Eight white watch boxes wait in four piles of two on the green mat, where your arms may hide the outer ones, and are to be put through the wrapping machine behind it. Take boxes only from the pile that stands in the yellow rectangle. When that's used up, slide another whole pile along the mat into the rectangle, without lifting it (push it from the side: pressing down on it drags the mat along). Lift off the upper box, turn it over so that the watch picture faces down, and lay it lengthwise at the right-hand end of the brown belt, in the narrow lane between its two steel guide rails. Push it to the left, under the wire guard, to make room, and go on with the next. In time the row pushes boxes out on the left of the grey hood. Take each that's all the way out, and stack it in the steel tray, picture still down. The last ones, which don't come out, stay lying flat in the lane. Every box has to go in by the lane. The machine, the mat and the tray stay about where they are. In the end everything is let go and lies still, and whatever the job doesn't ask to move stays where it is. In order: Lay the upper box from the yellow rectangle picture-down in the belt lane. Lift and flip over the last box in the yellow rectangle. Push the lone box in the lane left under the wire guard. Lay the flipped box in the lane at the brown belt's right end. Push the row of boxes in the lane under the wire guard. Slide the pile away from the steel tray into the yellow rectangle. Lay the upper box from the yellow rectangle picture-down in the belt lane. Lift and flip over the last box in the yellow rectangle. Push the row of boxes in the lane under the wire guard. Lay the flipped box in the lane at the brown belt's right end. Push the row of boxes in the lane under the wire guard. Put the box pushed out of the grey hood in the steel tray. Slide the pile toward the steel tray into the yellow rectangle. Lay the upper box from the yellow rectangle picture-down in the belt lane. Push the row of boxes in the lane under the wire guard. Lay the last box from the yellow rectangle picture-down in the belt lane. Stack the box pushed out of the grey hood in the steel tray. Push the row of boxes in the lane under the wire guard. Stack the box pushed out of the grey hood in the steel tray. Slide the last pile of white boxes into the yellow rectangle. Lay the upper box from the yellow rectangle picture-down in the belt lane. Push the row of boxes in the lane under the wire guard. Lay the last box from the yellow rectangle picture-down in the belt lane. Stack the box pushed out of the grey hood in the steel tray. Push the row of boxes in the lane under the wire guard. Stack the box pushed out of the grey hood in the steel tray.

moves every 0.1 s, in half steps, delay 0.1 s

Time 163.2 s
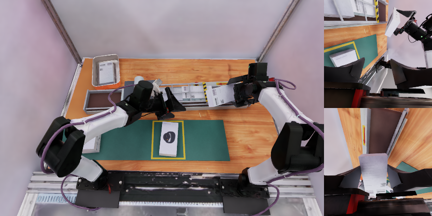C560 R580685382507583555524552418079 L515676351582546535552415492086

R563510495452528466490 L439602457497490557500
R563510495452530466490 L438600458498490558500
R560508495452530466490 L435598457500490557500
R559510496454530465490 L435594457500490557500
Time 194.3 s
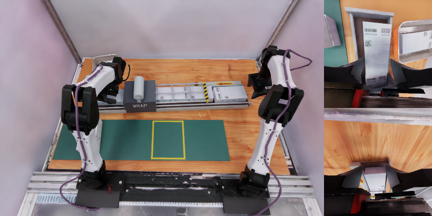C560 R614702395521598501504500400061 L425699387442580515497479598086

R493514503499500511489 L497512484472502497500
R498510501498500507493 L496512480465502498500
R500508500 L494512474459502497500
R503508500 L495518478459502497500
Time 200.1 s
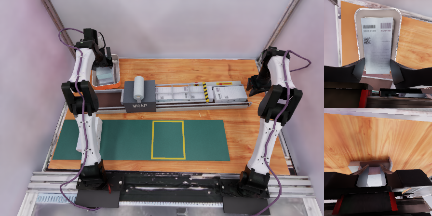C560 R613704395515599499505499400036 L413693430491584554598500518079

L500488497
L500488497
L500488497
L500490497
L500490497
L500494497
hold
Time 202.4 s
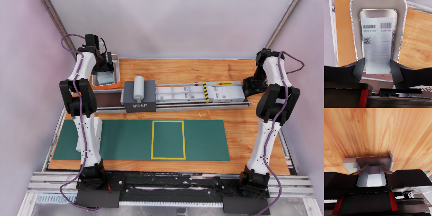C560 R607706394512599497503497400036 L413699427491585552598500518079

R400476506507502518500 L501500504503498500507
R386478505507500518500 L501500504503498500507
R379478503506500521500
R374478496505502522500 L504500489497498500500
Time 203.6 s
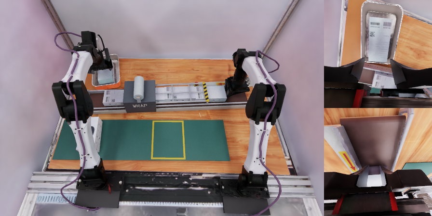C560 R582706395513599499503498400036 L414687421485581557596498529085

R369478490500504523500 L506520441509438495500
R373478489500502523500 L504522438509436495500
R376478490500502523500 L499522439510434497500
R392478490502502522500 L499526432506434498500
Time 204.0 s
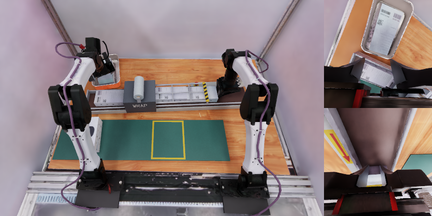C560 R571706394512599499503498400036 L416687410473580554586494551085

R409478489501500520500 L498530422503432500500
R426480491499500518500 L499532419503432500500
R438482491499500518500 L497532417501432502500
R458478490498498517500 L495532417501434502500
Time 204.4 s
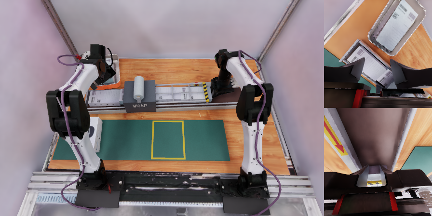C560 R564706394511599499503499400036 L417688400460578548568490573085

R476474489498494514500 L492532417500434503500
R499470486497494513500 L492534414498434504500
R520464484495494509500 L494534413498434504500
R543450483497496505500 L494534410497436505500
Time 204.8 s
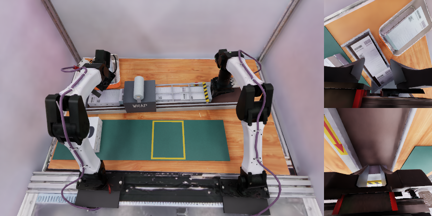C560 R564706394510600498504498400036 L418689392450577539545484588085

R557436488497498500500 L493534408495436507500
R548444490 L488530425492450506500
R540440496503500497500 L491526425495452507500
R533448499503500495500 L493524421495452507500
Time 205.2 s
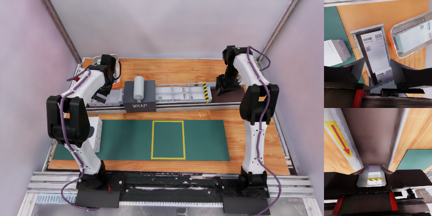C560 R571700394509600498504498400036 L420690384443577529521480596085

R524456498 L493522428493462508500
R520464499 L498522440492464506500
R515484490 L497524448492466506500
R511494488 L496528467491474505500
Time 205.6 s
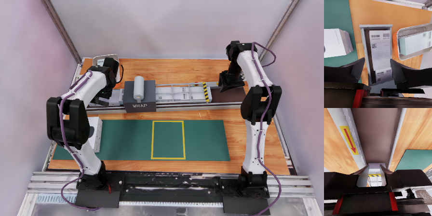C560 R573695395510600501505500400036 L421690379441578522504475597085

R510494490 L495528481489482506500
R508494494 L494528492488488507500
R507494497 L494528499486492508500
R503494497 L493534501483494508500
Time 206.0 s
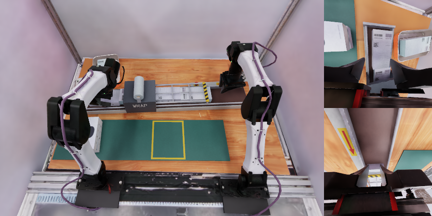C560 R574695394511599499505498400036 L422690378441578520495472596085

R500494500 L492536499482496509500
R498494501 L490538498480498511500
R498494501 L491536495480498511500
R498494501 L490534490482498509500
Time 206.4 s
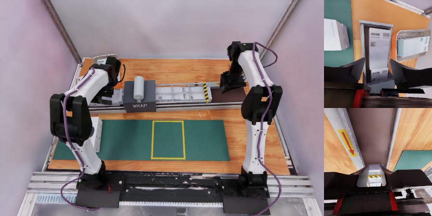C560 R574695394511599499505498400036 L422690381441578520494471596085

R498494501 L489532486482496509500
R498494501 L489530483482496509500
R498494501 L488530482482498509500
R498494501 L488530482482498509500
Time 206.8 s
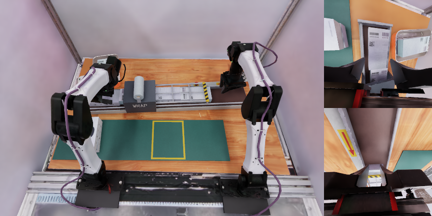C560 R574695394511599499505498400036 L422691382441578520494471596085

R498494501 L488530479482498509500
R498494501 L488528482482498509500
R498494501 L490518485488498507500
R498494501 L494504492494498505500
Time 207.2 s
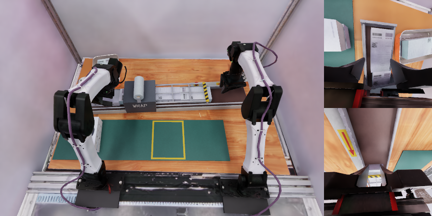C560 R574695394511599499505498400036 L422695380439578514494478597085

R498494501 L496494498
R498496501 L498494501
R498496501
hold
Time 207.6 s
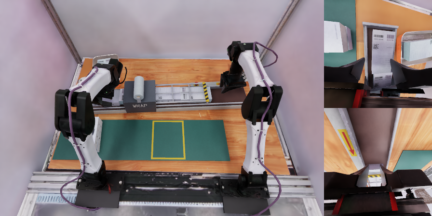C560 R574694394511599499505498400036 L421694380438577512494479598085

hold
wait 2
R497500503505490503500 L505504509502502499500
R493500503511482504500 L509506518504504499500
R496504488513468503500 L513514526
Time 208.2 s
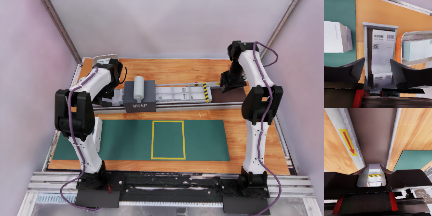C560 R574694393511599500506499400036 L421694380438577512494479598085

R498510476513458503500 L515520531503504500500
R501516460510450502500 L519526536502506499500
R502520455510444502500 L520524538502506499500
R503524449510440502500 L515516529
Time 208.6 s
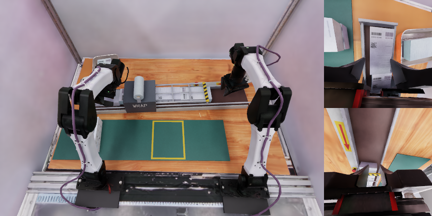C560 R575693387511599505524503403036 L422697382438577513495480598085

R500526446511438504500 L512508521
R500524446512438506500 L508502514
R499524447511438507500 L507500512
R500526449511438507470 L507500512
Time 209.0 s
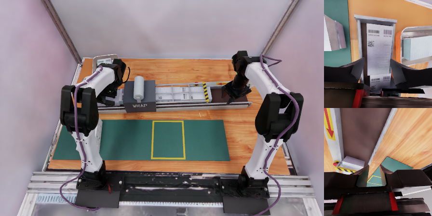C560 R576693376508599511549505413036 L423699384438577513495480598085

R499530447511438507470 L506500511
R499534444511438507479 L506502508
R498534443511438507500 L503504503
R496534444511436507500 L503504500
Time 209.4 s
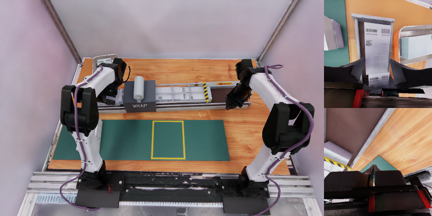C560 R577695365503599516571509430003 L424699386438577515496478597085

R496534444509436508500
R496536441509436508500 L498504494492500499500
R495538440508436507500 L496508488485500497500
R497538436508436507500 L497510487478500498500
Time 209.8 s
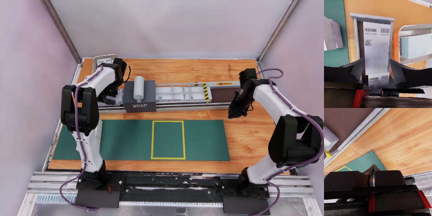C560 R578697355497598520588512453003 L424699386438577515497479598085

R496536434508436507500 L496510485473498496500
R497536436508438507500 L497514484468498495500
R497536436508440507500 L498516481465496495500
R497544448505452506500 L499522483465496495500
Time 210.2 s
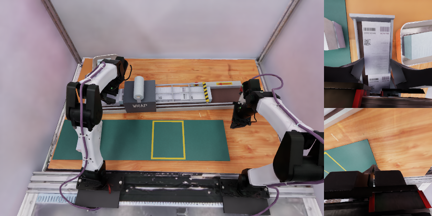C560 R579699344492597521597512480003 L424700387438578507499490600085

R497550458505462506500 L499528486465494495500
R495556471501476507500 L497526490475494494481
R492560478498484507500 L494526492482494494481
R490546490498490507500 L494524487489494496486
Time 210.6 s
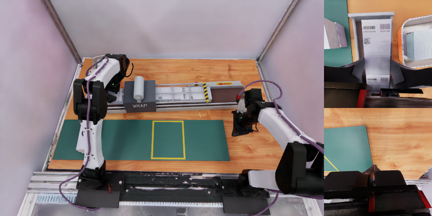C560 R580704336489597521599512496003 L425701388438578498499502600080

R490534498499494508500 L493522485493492495488
R490526500499496508500 L493524485495492497488
R489526499498496510500 L493524485495492497488
R489526496496498508500 L492504483495494497490
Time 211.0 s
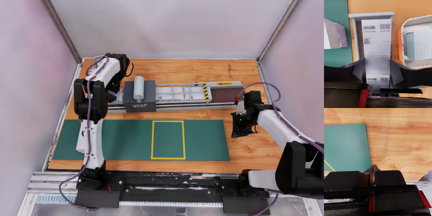C560 R580705336489597522599512499003 L425701388438578498499503600080

R488526494495498509500 L491484482496494495490
R489524493495498507500 L490466478495494497490
R492518496495498507500 L489448470495494497490
R496510498 L488428469495496497490
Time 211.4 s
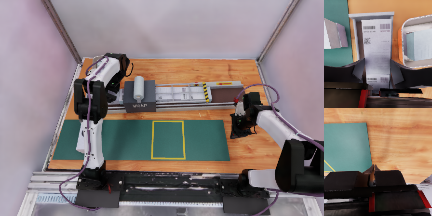C560 R579708335486597520599515500003 L425700388438578497499503600080

L485414466494498499490
L483402485502506499490
L480394504507514499490
L478394523510528497490
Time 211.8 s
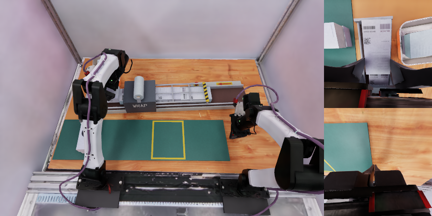C560 R578709336484597520599516500003 L425694388438579497501504600080

L476400537512540496490
L476418540507550497490
L478434546506554498490
L481444553507558497490
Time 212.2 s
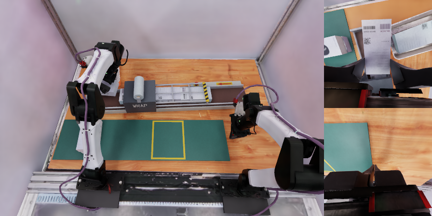C560 R578709336484597520599516500003 L423686394441580510519502598080

L484450559509560498490
L482454563510562497490
L482460566513562497490
L482462571514562499490
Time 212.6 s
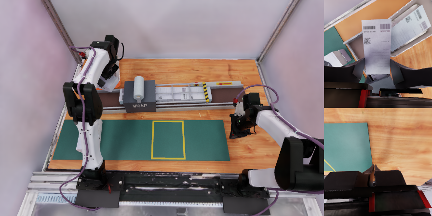C560 R578709336484597520599516500003 L421684402447581524546504589080

L483462578516562497490
L486456578519564498490
L486452578519564498490
L488458574517564499490
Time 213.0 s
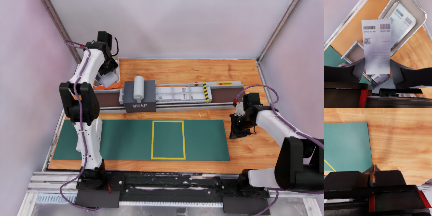C560 R578709335484597520599516500003 L419684410457582538569502572079

L488462568513564500490
L489472566510562500490
L491486562504562499490
L490494557504558499490
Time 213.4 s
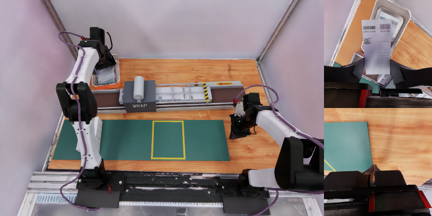C560 R578709335484597519599516500003 L417682417470582549587502550079

L489492553506552498490
L491488543506544498490
L495480532507530497490
L496476527510522497490
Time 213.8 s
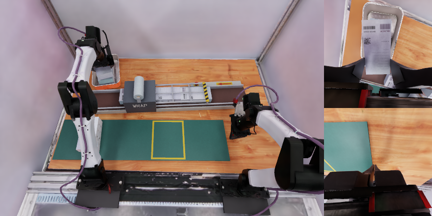C560 R578709335484597519599516500003 L415685423481583552596503529079

L495478522511516494490
L491478528512514496490
L487478531513512494490
L485480533513510494490
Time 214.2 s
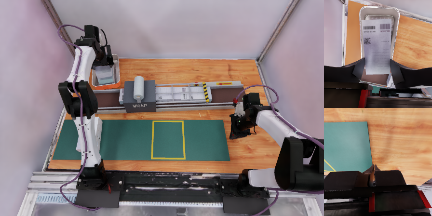C560 R578709335484597519599516500003 L415685425485583554598504522079

L489480524511508494490
L492476522511506494490
L495474517511504494490
L497474513511502494490
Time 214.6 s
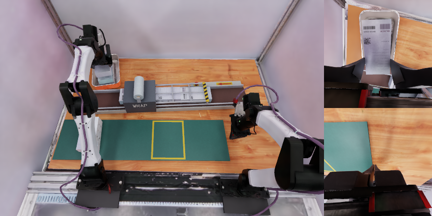C560 R578709335484597519599516500003 L414686428487583554598503519079

L497474513511502494490
L497474513511502494490
L496474511511502494490
L496476511510500497490
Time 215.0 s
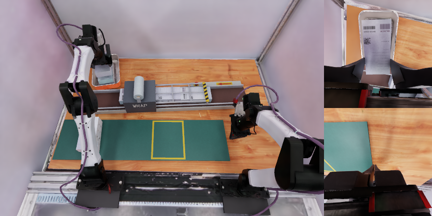C560 R578709335484597519599516500003 L414685428489583555598502518079

L498478510509500498490
L500478510510500500490
L503480507508500501490
L502482506506500501490
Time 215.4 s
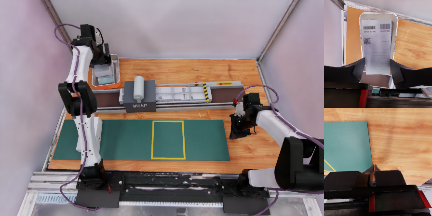C560 R578709335484597519599516500003 L413685429490582557598500518079

L503486500
L503488495
L503490495
L502490496
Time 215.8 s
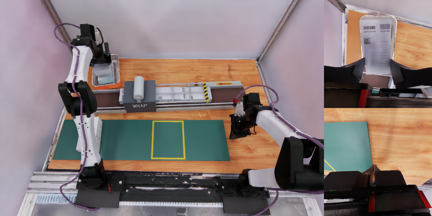C560 R578709335484597519599516500003 L413684430490581558598500518079

L501494494
L499502496
L499508496
L499508496
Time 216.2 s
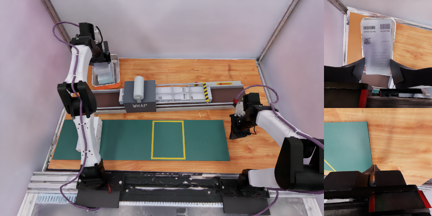C560 R578709335484597519599516500003 L413682430490580559598500518079

L499508496
L500508497
L500506497
L500506500
L498504501
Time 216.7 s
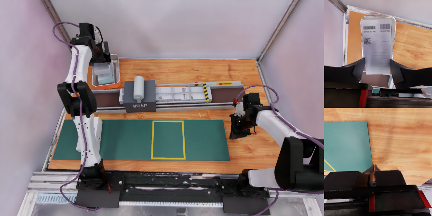C560 R578709335484597519599516500003 L413682429490581558598500518079

L498504501
L498504501
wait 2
L503498507506500501490
L506492511508500501490
L504504512510500502490
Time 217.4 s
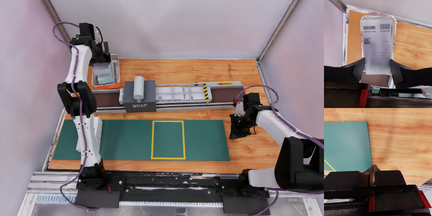C560 R578709335484597519599516500003 L413683429490581558598500518079

L502510512511498501490
L503518507508500501490
L503520507508500501490
L503518507506500501490
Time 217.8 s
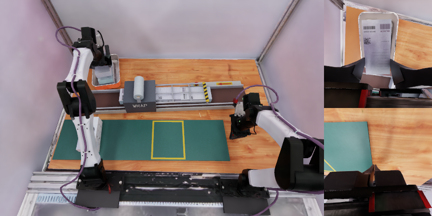C560 R578709335484597519599516500003 L413688429490581558598500518079

L503518503503500500490
L504508505
L504508502
L503502500503500500514
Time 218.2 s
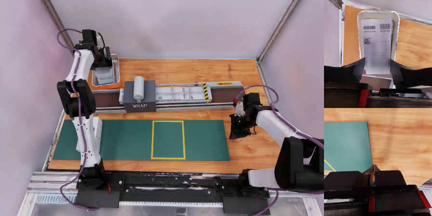C560 R578709335484597519599516500003 L413690429490581558598500518079

L504498502503500500507
L504498499503500500506
L505498496
L505496483497500500500
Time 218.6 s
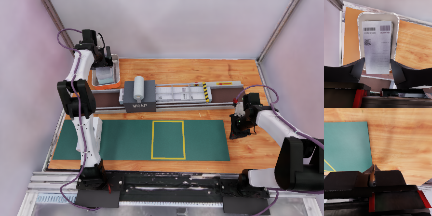C560 R578709335484597519599516500003 L413690430489580559598500518085

L507496471492498499500
L507488458490496498500
L507480448489492496500
L501478435488486494500
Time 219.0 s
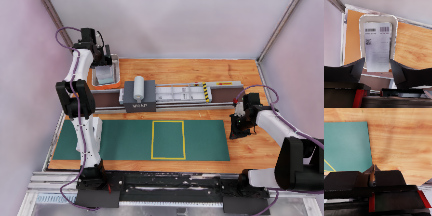C560 R578709335484597519599516500003 L413686429489579560598499519085

L495478427487480493500
L490496411483470488500
L484512400477464485500
L484530387474458480500
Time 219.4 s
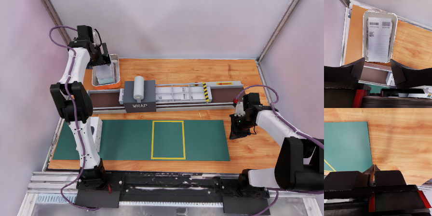C560 R578709335484597519599516500003 L414679421487580559596496526085

L478536384472456479500
L476542381471454477500
L479540381471454477500
L483540380471454477500
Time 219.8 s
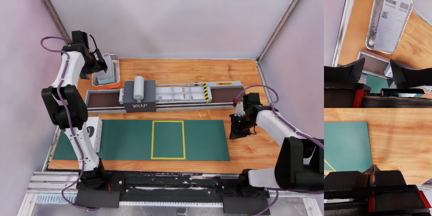C560 R578709335484597519599516500003 L411681407485586549589490545085

L487540379471454477500
L488540376470454475500
L489540378470454475500
L487540379470456475500
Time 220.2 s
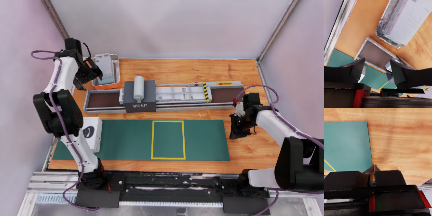C560 R578709335484597519599516500003 L407683393484591539576486563085

L489540381470456475500
L491540381470458475500
L493538383469458474500
L497538382470460473500
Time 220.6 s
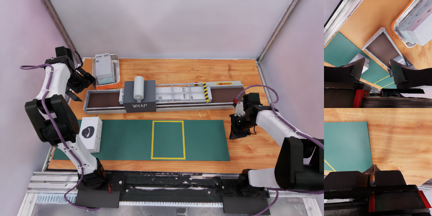C560 R578709335484597519599516500003 L403685379485595528560486579085

L497538382470460473500
L500538376469460471500
L505534375468458470500
L506532377471458470500
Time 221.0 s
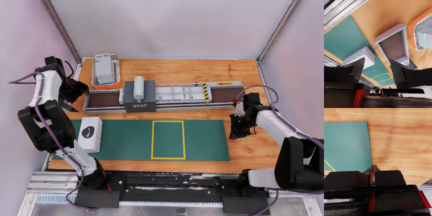C560 R578709335484597519599516500003 L399687365488598518541488590085

L507530378471458470500
L508528383473460470500
L509526393476462470500
L515526413479472474500
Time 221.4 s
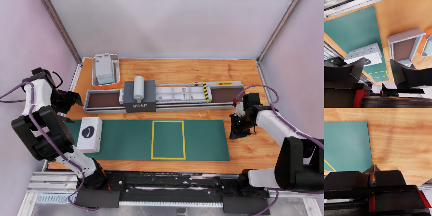C560 R578709335484597519599516500003 L395688352494599511520491597085

L518526424480476475500
L520526432482480478500
L521526434482482478500
L520524435484482480500
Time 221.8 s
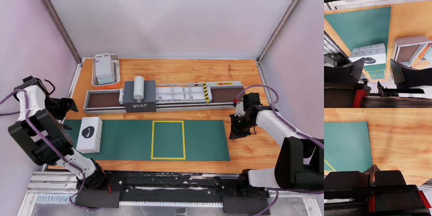C560 R578709335484597519599516500003 L393689344497600508508492599085

L524522450485488481500
L528524452484490480500
L529524453484492480500
L528524452484490480500
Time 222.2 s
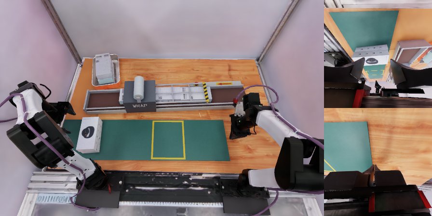C560 R578709335484597519599516500003 L391690341498600507501493600085

L528526449484490480500
L529524451484490480500
L532522456484494480500
L531520462485496481500
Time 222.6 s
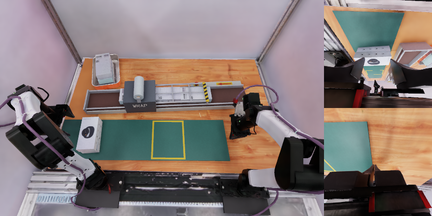C560 R578709335484597519599516500003 L390691338500600506497494600085

L534518465486498483500
L535518467486498483500
L535518467486498483500
L533518468486498483500
L530516471487498484500
